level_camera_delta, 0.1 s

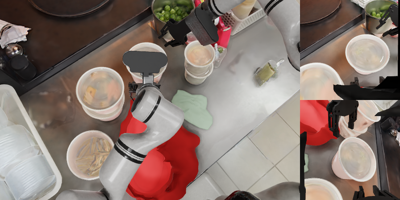R 52 668 464, -61 79 4, -63 -51 59, 28. L -19 671 297, -8 84 53, 100 9 0, 58. Camera 792, 0 94 35, 100 0 0

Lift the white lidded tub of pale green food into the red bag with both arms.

R496522494500500500501 L502515510500500502499
